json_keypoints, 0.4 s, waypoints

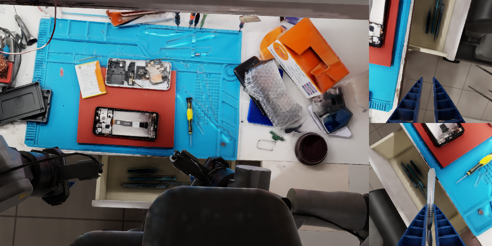R 192 -18 51, 20 36 -91, 85 -53 -2, 11. L 174 281 66, 3 -21 -98, -98 -22 1, 18. Camera 138 7 1120, 17 1 -99, 4 -100 0
{"right": {"points": [167.2, -60.6, 160.8, 178.6, -9.8, 51.6, 204.8, -26.1, 51.1]}, "left": {"points": [170.2, 305.4, 183.7, 155.9, 276.5, 66.6, 192.8, 284.8, 66.1]}}

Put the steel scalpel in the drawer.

{"right": {"points": [159.6, -41.6, 82.3, 158.4, -4.8, -32.4, 177.9, -9.3, -32.3]}, "left": {"points": [170.1, 305.4, 183.6, 155.7, 276.2, 66.5, 193.0, 284.6, 66.1]}}
